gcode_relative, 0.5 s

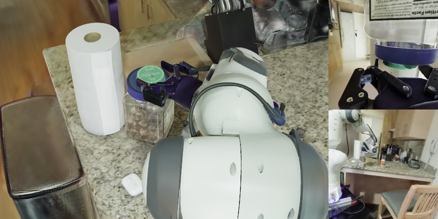R 575 358 193, 34 94 -9, -94 34 -1, 86. Camera -206 -4 907, 66 27 -70, 38 -93 0

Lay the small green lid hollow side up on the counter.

G91 G1 X-0.7 Y0.4 Z-0.1 A0.0 B0.0 C0.0 S32.4
